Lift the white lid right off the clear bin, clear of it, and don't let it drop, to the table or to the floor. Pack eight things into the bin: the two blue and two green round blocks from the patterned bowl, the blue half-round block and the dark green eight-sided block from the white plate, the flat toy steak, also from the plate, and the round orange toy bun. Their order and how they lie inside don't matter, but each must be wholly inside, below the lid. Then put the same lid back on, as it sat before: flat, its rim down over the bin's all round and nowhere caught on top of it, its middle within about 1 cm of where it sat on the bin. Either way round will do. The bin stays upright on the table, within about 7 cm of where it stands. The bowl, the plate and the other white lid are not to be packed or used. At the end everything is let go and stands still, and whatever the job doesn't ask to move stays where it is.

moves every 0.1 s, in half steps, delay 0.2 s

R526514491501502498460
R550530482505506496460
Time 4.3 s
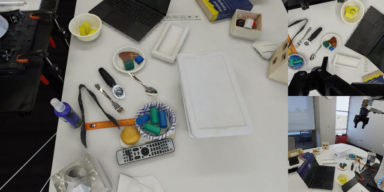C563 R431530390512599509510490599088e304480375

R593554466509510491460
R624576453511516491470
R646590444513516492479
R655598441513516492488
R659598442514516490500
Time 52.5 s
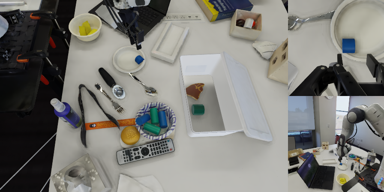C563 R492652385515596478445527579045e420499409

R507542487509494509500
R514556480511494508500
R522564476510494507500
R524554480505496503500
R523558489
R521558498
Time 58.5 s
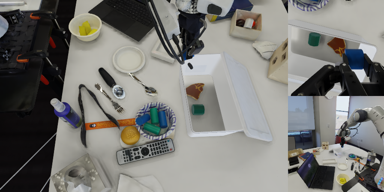C563 R538620347510599493474509596029e429501377

R552682483509530501490
R535672496506522502490
R532648500503514500490
R532618500501508498490
R530600496502506497490
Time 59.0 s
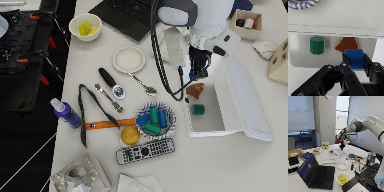C563 R545643341508600498489503599029e437524371

R526584494502506497490
R522576493502506497490
R519564494501506496490
R517556497500506497490
R516546499501506498490
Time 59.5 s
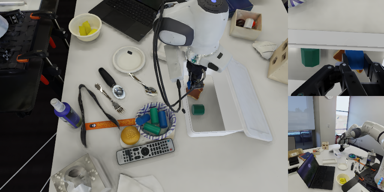C563 R547658341508600498490503599029e439538370

R514540500501506498490
R511536498501506498514
R508532499501506498514
R507528497501506498514
R506524499501506498508
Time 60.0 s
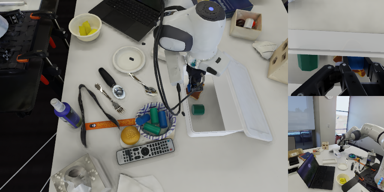C563 R548662341509600498490503599032e439544369

R506522499503506500500
R506522499503506500500
R506522499502506501500
R504520498
R503512500
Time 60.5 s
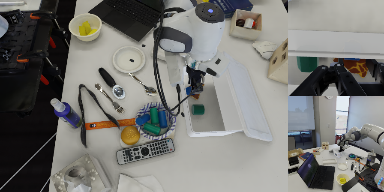C563 R549663341509600498491503600043e439545369

R503502500
R503496500
R501492498
R498494499
R497498498
